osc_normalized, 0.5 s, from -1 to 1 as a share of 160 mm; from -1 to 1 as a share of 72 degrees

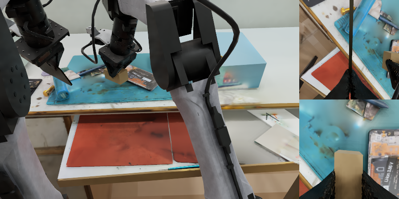R 466 85 109, 19 26 -95, 80 -60 -1, 31. L 355 212 206, 32 5 -95, 77 -59 23, 4. Camera -149 -11 522, 76 0 -65, -2 -100 -2

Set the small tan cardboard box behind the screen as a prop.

[0.018, 0.017, -0.113, 0.008, -0.011, -0.008, 0.41, 0.000, 0.000, 0.000, 0.000, 0.000, 0.000, 1.00]
